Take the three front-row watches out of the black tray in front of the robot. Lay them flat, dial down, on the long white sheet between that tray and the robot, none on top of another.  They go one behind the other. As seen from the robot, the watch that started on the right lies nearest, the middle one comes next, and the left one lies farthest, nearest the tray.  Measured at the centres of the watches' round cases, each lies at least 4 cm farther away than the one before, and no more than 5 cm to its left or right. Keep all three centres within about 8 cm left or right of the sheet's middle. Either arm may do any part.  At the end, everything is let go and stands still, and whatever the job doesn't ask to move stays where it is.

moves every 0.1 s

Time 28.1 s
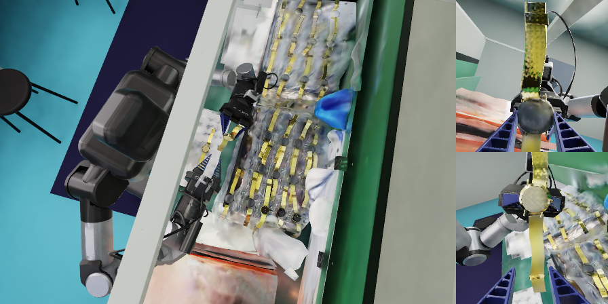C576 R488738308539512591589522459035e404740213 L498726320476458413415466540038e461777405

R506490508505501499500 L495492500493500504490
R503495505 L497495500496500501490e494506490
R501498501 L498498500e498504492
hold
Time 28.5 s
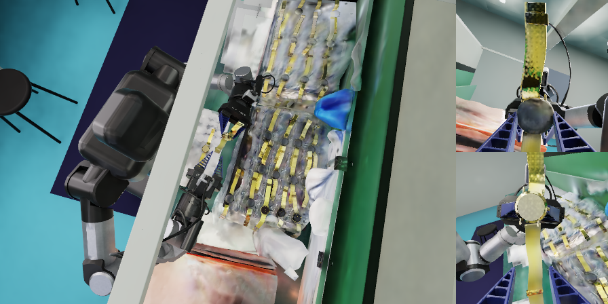C576 R489736310540509591589522459035e405741214 L497725320477453415416466542038e458779402

hold
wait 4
R505501510
R510502520
R509503524
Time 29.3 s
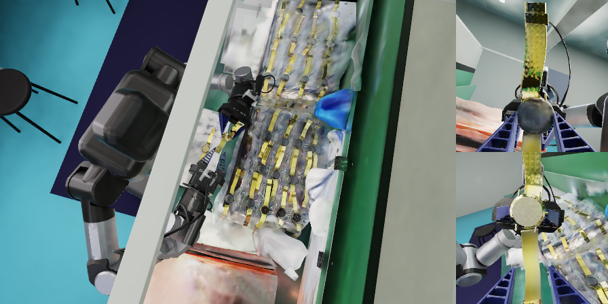C576 R492737315540509591588522459035e410741214 L497725320476453415416466542038e458779402

R508503523
R507502519
R505502516
R504502510
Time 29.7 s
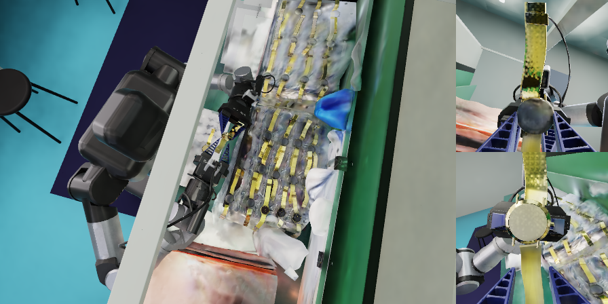C576 R495737322540509591589522459035e417741216 L497725320476453415416466542038e458779402

R502501507
R502500503500500500465
R500500502500500500465
R500501501500500500479
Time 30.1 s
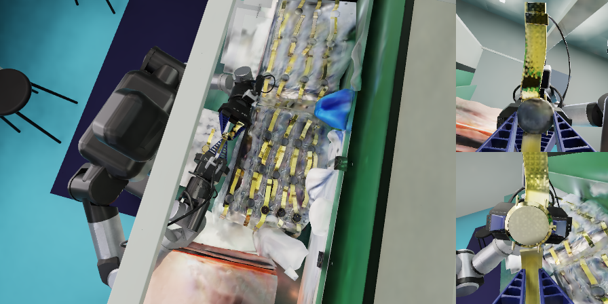C576 R495737323540509591589522459014e418741216 L497725320477453415416466542038e458779402

R500501500499500500486
R500501500499500500486
R500501500500500500486e500504502
Re500505502
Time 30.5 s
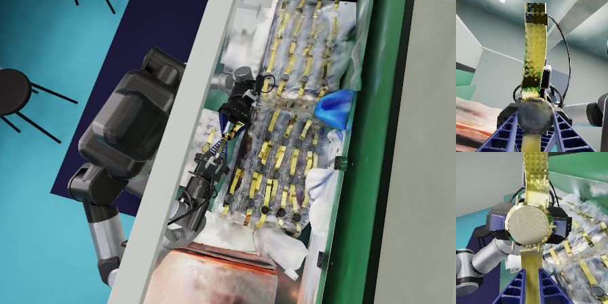C576 R495737323540509591589522459014e418741216 L497725320477453415416466542038e458779402

hold
hold
hold
L500500500500500500516
L500500500500500500516
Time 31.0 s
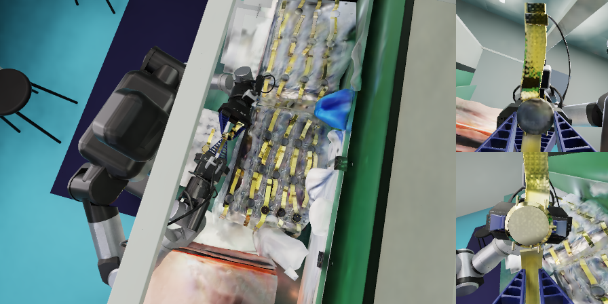C576 R495738323540509591589522459014e418742216 L497725320476453415416466542045e458779402

L500500500500500500514
hold
hold
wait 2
R496502494 L507506514
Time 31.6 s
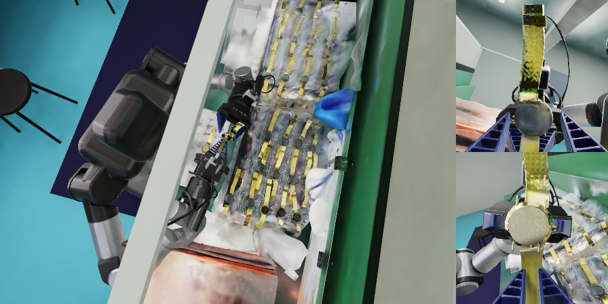C576 R495738322540509591589522459014e417741216 L497725321476453415416467543053e458779402

R492506489499499500490 L513512528
R488517487492498502490 L520512532500499503500
R486524487487498503490 L523510529500499505500
R484532490481496504490 L525507523499498508500e504500499
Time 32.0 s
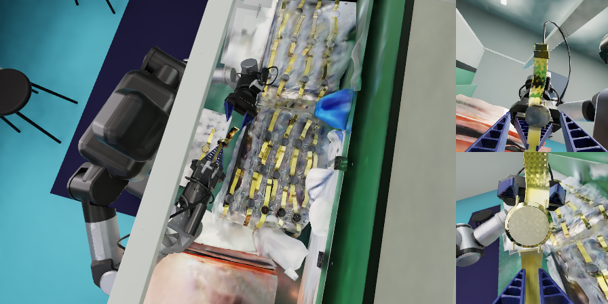C576 R490746317537522590589520459014e414738214 L504729333478451415417463542053e460777405

R483539492476494505490 L526504519498498512500e502502496
R484545495475494504490 L525502512497498514500
R484551497475494504490e521490504 L524502506497498514500
R484557500475494505490e528500510 L521501497497498514483
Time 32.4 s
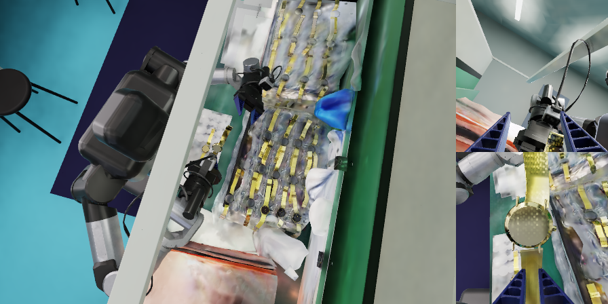C576 R485766315528556578591511459014e422730214 L514730337491445417425449542050e460778404

R486558504476494505490 L519501491497498515483
R487561506476494506490 L514501483497499515491
R488564507476494506490 L511501477497499515500
R491565508476494505490e543521538 L508501471497498514500
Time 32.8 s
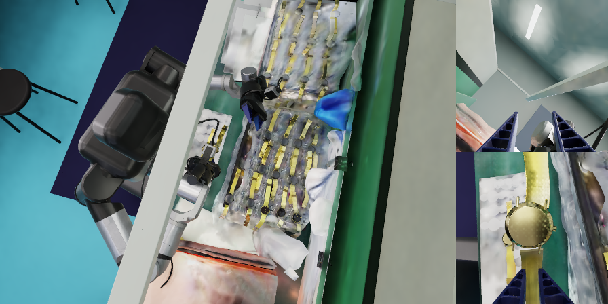C576 R480792317517582555593505463014e438733224 L521730329506441419437435542037e456780400

R493565509476494505490e542525547 L506501468497498514500
R495562511476494506490 L502500464497499515500e487502495
R497560509476495506490 L500500462497499515500e488501498
R500556508480496504490 L497501463497499515500
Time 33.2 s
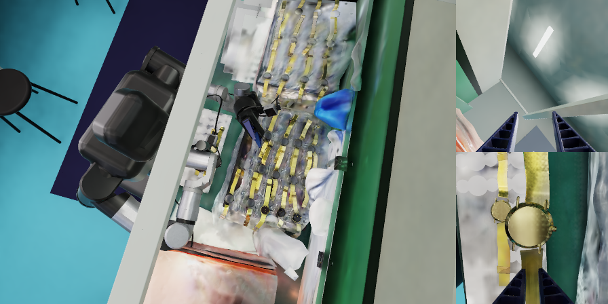C576 R478817322507596527595501470014e454741245 L523730314521441422451425544037e452782397

R501552506483497503490e514521550 L497499465497499514500
R502544503490498502490e503521533 L498497473497500510500
R500537503496500502490 L498496479498500506500e504500501
R501521498 L500497488499500503500e506498506
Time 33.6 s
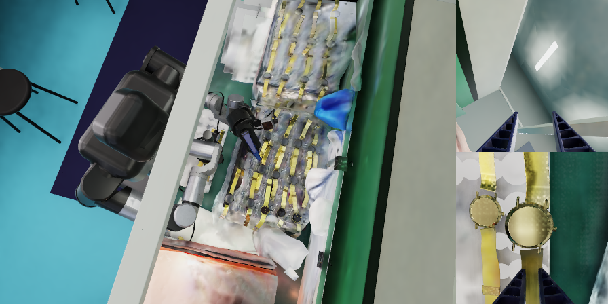C576 R479834324504599515596500472014e456748258 L522729304529442424460420546037e450783394

R499507500 L498499495
hold
hold
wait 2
R500508499
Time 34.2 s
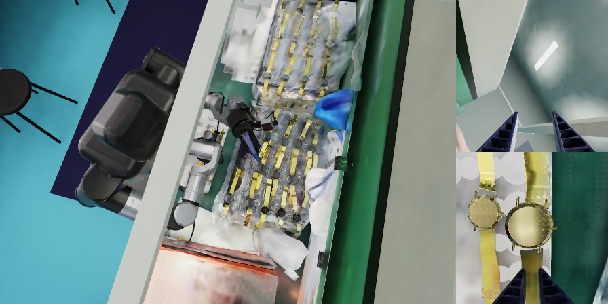C576 R479835324504599514596500472014e456749259 L522729303529442424461420546037e451782394

R500516500500499500490
R499519499
R500518499
R500515499
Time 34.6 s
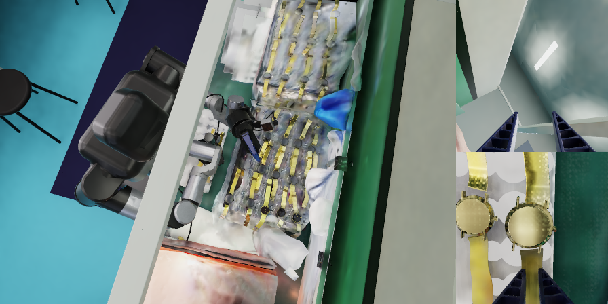C576 R479842324504599515596500473014e455752260 L522729303529442424461420546037e451782394

R499512500
R499508500
R499506500
R500503500500499500514
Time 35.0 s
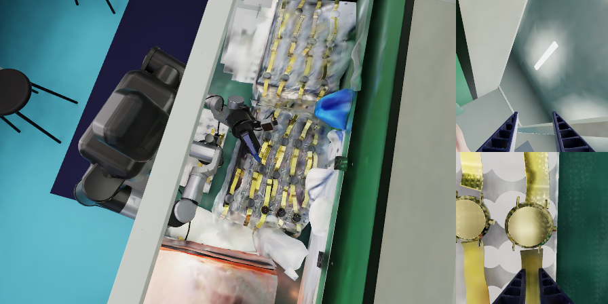C576 R479845324504599514596500473015e454753261 L522729303529442424461420546037e451782394

R500501500500499500512
R500500500500500500509
hold
hold
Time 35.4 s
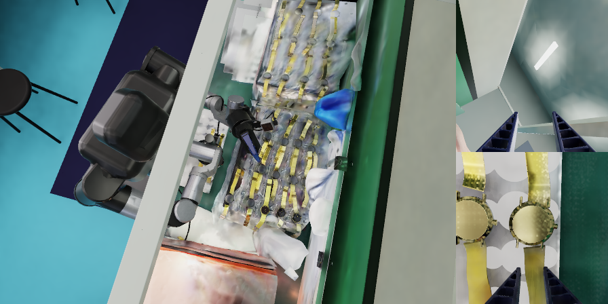C576 R479845324504599515596500473025e454752260 L522729303529442424461420546037e451782394

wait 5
R496476496
R492452493
R490438488500500499500
R487437481500501500500
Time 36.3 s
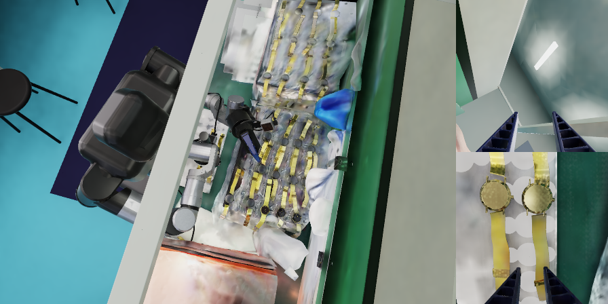C576 R476830320504599513596500472025e456747255 L522729303529442424461420546037e451782394

R493440471500502500528e496478467
R500443465500503499528e493476466
R510450459500503500516
R519456454499503499500
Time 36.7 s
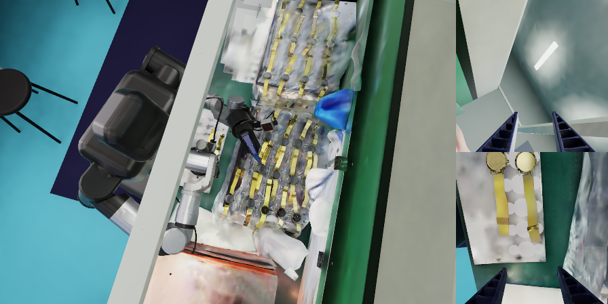C576 R476805303503599512595501468052e453735239 L522729303529442424461420546037e451782394

R530467450499504499500
R536474449499504500500
R541486451499505500500
R543494456499505500500
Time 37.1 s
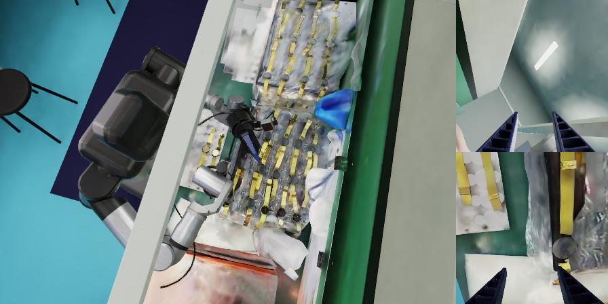C576 R491797283504599510593500464052e449727231 L522729303529442424461420546037e451782394

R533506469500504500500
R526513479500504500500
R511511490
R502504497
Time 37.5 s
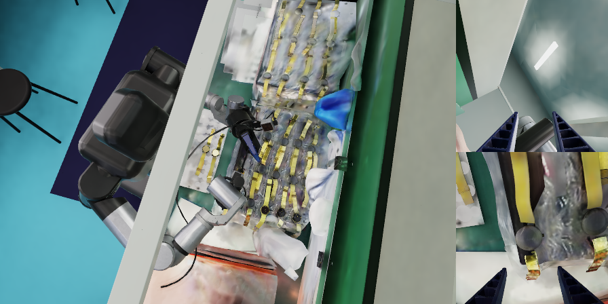C576 R499800275504600509592500460052e449727231 L522729303529442424461420546037e451782394

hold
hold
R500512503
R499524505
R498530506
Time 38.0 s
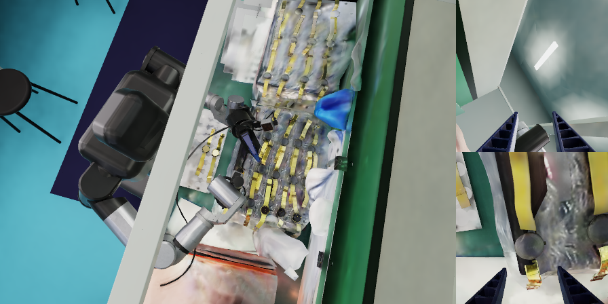C576 R500806276504599509592500460052e449730232 L522729303529442424461420546037e451782394

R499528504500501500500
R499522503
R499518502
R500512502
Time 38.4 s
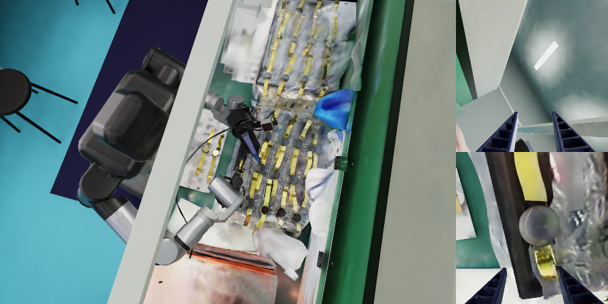C576 R500814277505599509591500459052e449735234 L522729303529442424461420546037e451782394

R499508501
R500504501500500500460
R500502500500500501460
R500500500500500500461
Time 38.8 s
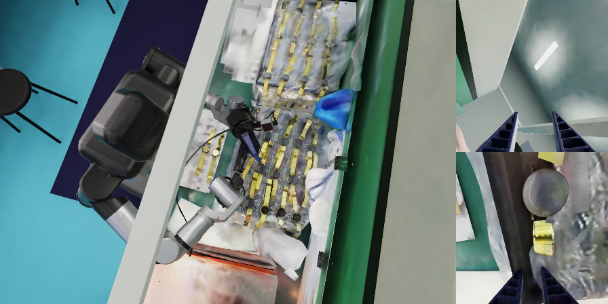C576 R500816277504599509591500459020e449735234 L522729303529442424461420546037e451782394

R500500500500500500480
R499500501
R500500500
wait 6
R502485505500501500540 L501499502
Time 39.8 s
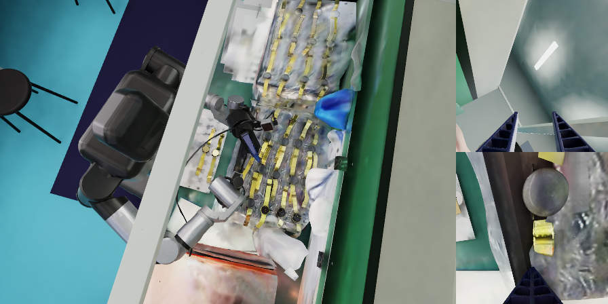C576 R499815277504600509591500459005e449735234 L522729303529442424461420546037e451782395

R505471509501503500540 L503498505500499501500
R513469517502506498540 L506496509500498502500
R515476521502508498523 L508495511e504495514
R516484524502509498510 L509495512500499502500e507494515
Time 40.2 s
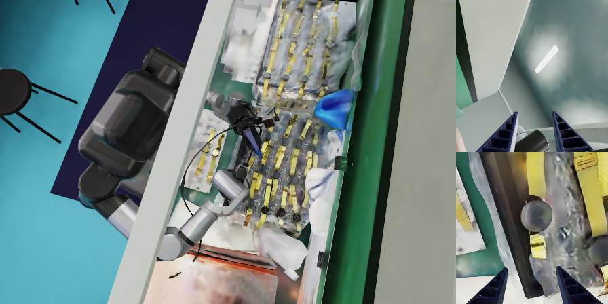C576 R504805285506599511587500450051e453731238 L525728307532443425462419545037e452781398

R517489523502510498500 L509496511501498502500
R512497517501509499500 L507496509
R510502512501507499500 L505497507
R505503506501504500500 L503499504
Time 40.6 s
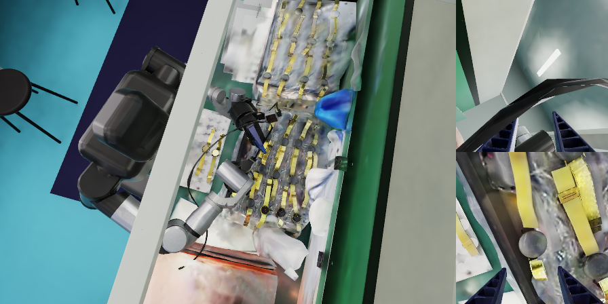C576 R508804291509599512580500441053e457731243 L527726310534444425462419544037e453780401

R501501501
hold
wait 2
R501509500500501500500
R503518501500503500500
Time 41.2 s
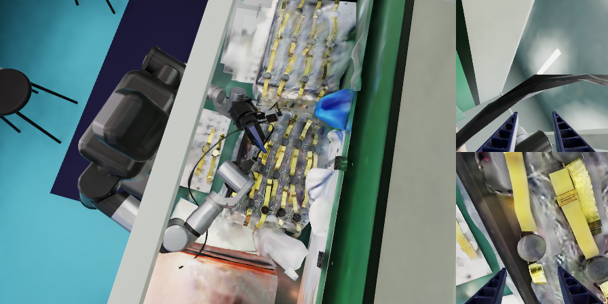C576 R509806292509599512579500439053e457732244 L527726310534444425462419544037e453780401

R502523502500503500500
R501521503500502500500
R501517502
R501514501
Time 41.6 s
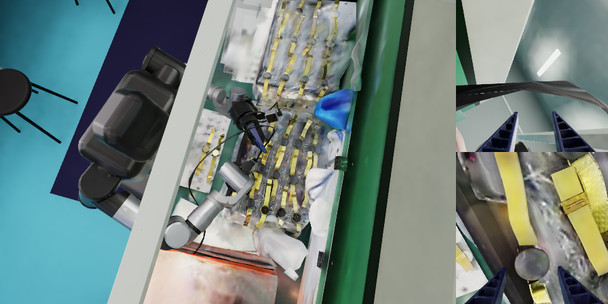C576 R510813293510599512578500437053e457736246 L528726310534444425462419544037e453780401

R501510500
R500507501
R500503501500500500460
R500502500500500500460
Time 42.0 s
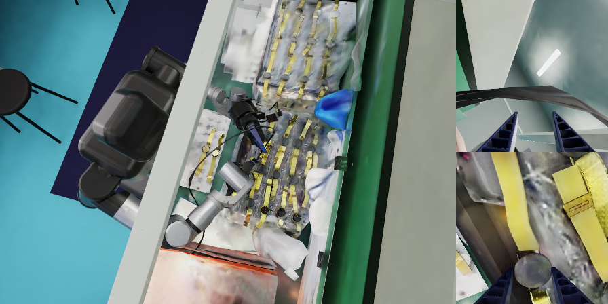C576 R510815293509599512578500437039e457737246 L528726310534444425462419544037e453780401

R500501500500500500461
R500501500500500500463
R500501500500500500463
R500501500500500500463
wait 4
R501485498
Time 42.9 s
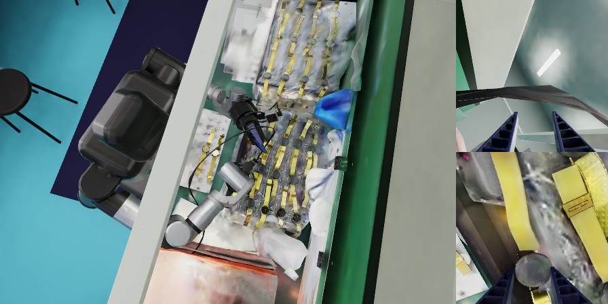C576 R510815293509599512578501437038e457736246 L528726310534444425462419544037e453780401

R503469497
R508455495503502499490
R509452495506503499490
R511449493513507499490
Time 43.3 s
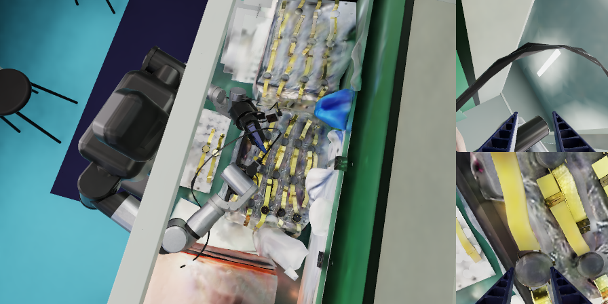C576 R512798291509598519575506434038e457730242 L528726310534444425462419544037e453780401

R512446495519509500490
R513444495521511500490
R513444498522512500490
R512443500522512501490
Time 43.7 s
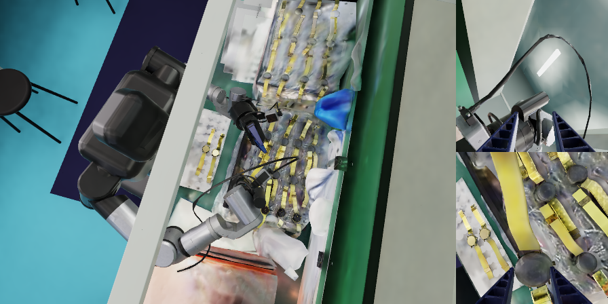C576 R516776290513588546564528429038e453725235 L528726310534444425462419544037e453780401

R512442501522512501490
R512442506523512500490
R511443508523512500490
R508447511522512501490
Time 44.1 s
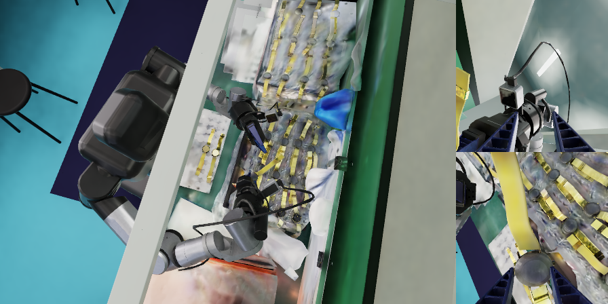C576 R521753293522569569551552432038e450724231 L528726310534444425462419544037e453780401

R507448513522512500490
R505453516523511500490e492518495
R504456517523511500490e491523497
R502463517522510500490
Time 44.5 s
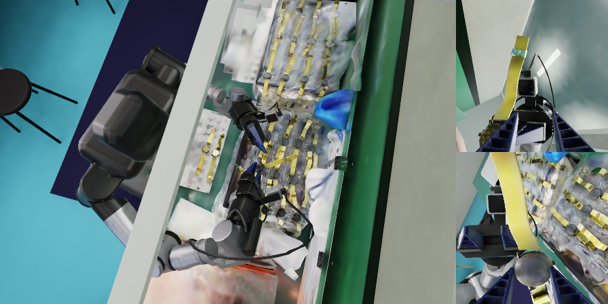C576 R524735300536543583539574445038e446731229 L528726310534444425462419544037e453780401

R500467516521510500490
R498478512515507500490
R497485509509503499490
R498491505504501499490
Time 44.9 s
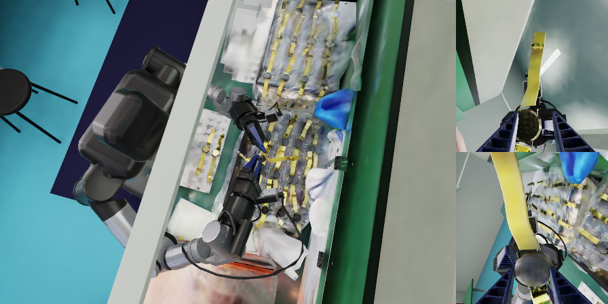C576 R524727304544527586534583456038e442737228 L528726310534444425462419544037e453780401

R498496502
R499497501
R499497500
R499497500
R499498500
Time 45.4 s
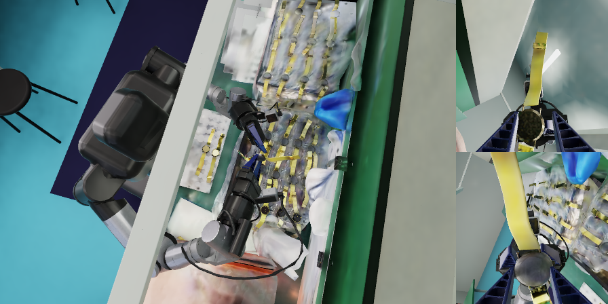C576 R524727304544527586534584457038e442737228 L528726310534444425462419544037e453780401

hold
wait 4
L505494492
L510488484500499499500
L510486481
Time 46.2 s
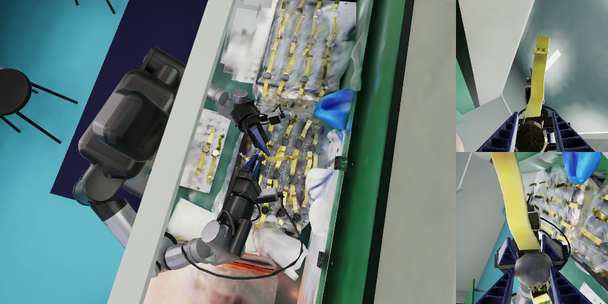C576 R524726304544527586534583457038e442737228 L530723306534443425462419544037e458780399

L510487482499499499500
L508489485
L505491488
L503495491
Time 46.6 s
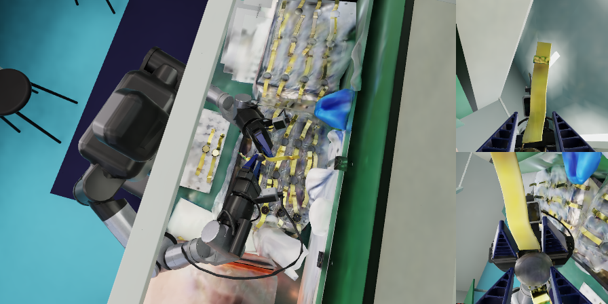C576 R524726304544527586534583457038e442737228 L533719301534442426461420545037e464781396

L502497494
L501499497501500500463
L500500499501500500463
L499500499500500499478
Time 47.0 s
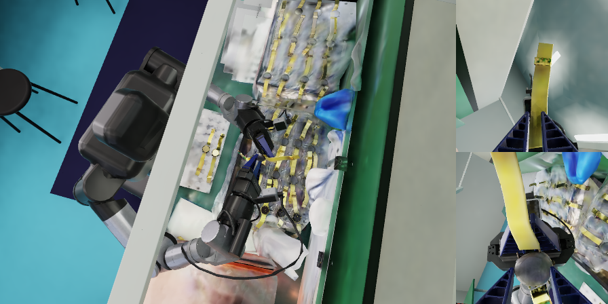C576 R524726304544527586534583457038e442737228 L534718300535443426461419544014e466780396

L499500499500500499487
L499500499500500500487
L499500500500500500487
hold
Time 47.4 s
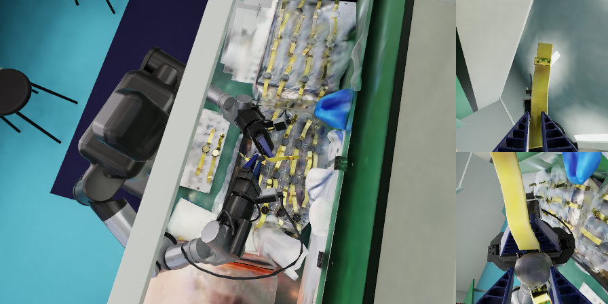C576 R524726304544527586534583457038e442737228 L534718300535442426460419544014e465781395

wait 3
R500500501500500500516
R500500501500500500516
R500500500500500500514
hold
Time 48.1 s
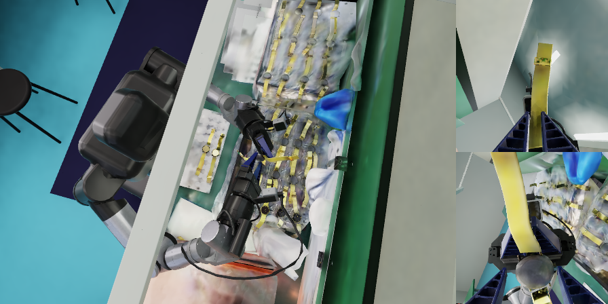C576 R524726304544526586534583457052e442737228 L533718299534442426460420544014e465781395

hold
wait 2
R496498492 L499505502
R492495484 L496510503
R491493478 L493518501502501498490
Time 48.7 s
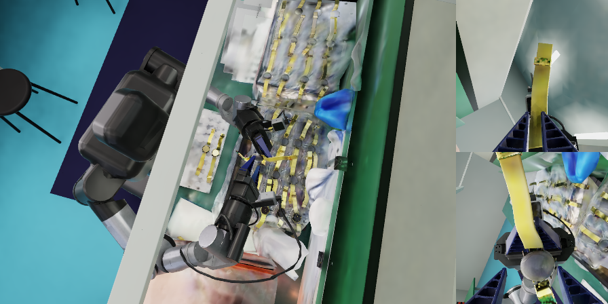C576 R521725300543527586534583457052e440737226 L532721300533442425460420544014e463781395

R490493478 L491522498504502496490
R490493477 L490529496509503493490
R490493478 L487533495512505490490
R492494479 L484537495515506487490
